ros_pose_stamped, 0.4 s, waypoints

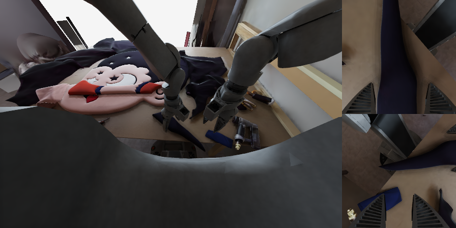R 19 -169 124, 0 0 -100, 81 59 0, 55. L 89 22 21, -1 -1 -100, -71 70 0, 108. Base. Head 0 54. Camera -227 27 557, 60 0 -80, 0 -100 0
right_pose: {position: {x: 0.0194, y: -0.1694, z: 0.1239}, orientation: {x: -0.452, y: -0.892, z: -0.001, w: 0.000}}
right_gripper: {position: 0.0552}
left_pose: {position: {x: 0.0889, y: 0.0220, z: 0.0207}, orientation: {x: 0.387, y: -0.922, z: 0.001, w: 0.005}}
left_gripper: {position: 0.1080}
base: {forward: 0.0000, left: 0.0000, turn_left: 0.000}
head: {pan: -0.001, tilt: 0.939}

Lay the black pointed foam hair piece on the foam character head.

right_pose: {position: {x: 0.0196, y: -0.1695, z: 0.1241}, orientation: {x: -0.452, y: -0.892, z: -0.001, w: 0.000}}
right_gripper: {position: 0.0562}
left_pose: {position: {x: 0.0910, y: 0.0225, z: 0.0189}, orientation: {x: 0.386, y: -0.923, z: 0.002, w: 0.003}}
left_gripper: {position: 0.1083}
base: {forward: 0.0001, left: 0.0002, turn_left: 0.000}
